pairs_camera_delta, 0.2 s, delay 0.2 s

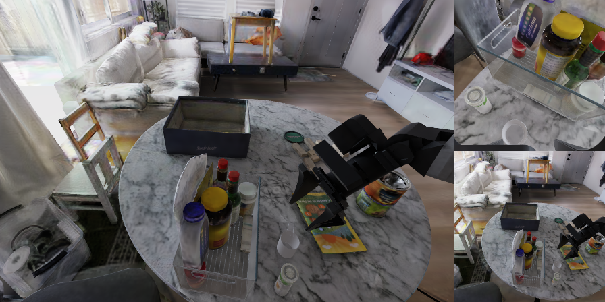R 171 143 471, -78 58 23, -31 -68 66, 66. Camera 516, 6 -78 -63

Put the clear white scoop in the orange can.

position x=+3 y=+25 z=+0 rotation rx=-4.4 ry=-0.6 rz=-3.0 grip=-1
